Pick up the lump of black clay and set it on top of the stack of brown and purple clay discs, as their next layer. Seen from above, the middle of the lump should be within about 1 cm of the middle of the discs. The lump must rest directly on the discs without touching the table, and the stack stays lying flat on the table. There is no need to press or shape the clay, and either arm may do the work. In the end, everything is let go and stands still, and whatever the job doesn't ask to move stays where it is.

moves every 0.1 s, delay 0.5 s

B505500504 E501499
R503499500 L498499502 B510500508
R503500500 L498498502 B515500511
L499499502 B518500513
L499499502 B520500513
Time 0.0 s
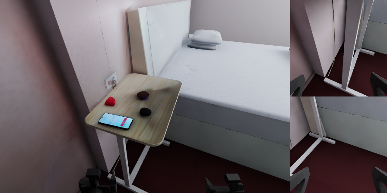C536 R573662324499539592600500501089e568647166 L453655328501533595600500498089e457649169 E500536

L498499502 B520500513
B520500513
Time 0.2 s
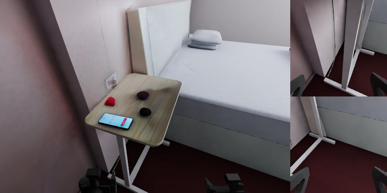C536 R573662324499539592600500501089e568647166 L453655328501533595600500499089e457649169 E500536

B520501513
B520501514
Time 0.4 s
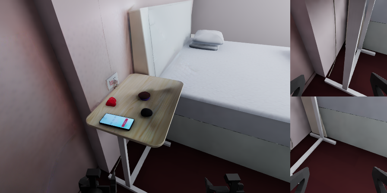C536 R573662325498539592600500502089e568647166 L453655329501533595600500499089e457649169 E500536

B520501513
B515501509
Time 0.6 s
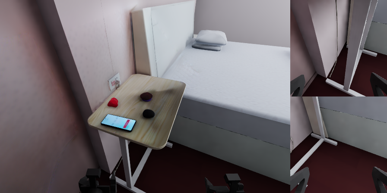C536 R576662326498539592600500502089e573648167 L456655328500533595600500500089e461649169 E500536

B511501505
B506501502
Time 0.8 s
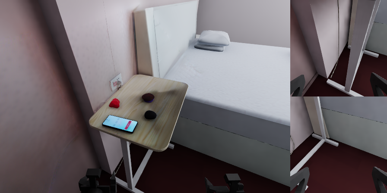C536 R576662326498539592600500502089e573648167 L456655328500533595600500500089e461649169 E500536

hold
hold
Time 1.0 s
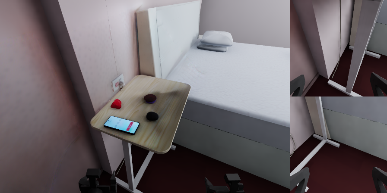C536 R570660325498539592600500502089e566646166 L450653328501533595600500499089e455647168 E500536

hold
hold
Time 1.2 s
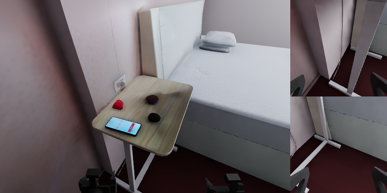C536 R573666328498539592600500502089e569651169 L453659331501533595600500499089e458652171 E500536

R497490503501496500500
R493479506502492501500
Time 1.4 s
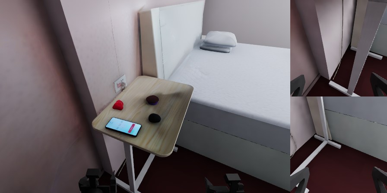C535 R576661327497539592600500503089e573647168 L456654329500533595600500500089e462648169 E500536

R490469510504486499500
R490464513505483497500
R490465514504482494500
R490466514503482492500
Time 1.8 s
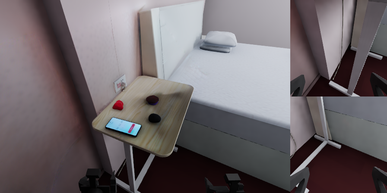C535 R576661327497539592600500503089e574647168 L456654329500533595600500500089e462648169 E500536

R488469514502482491500
R489471514502482490500
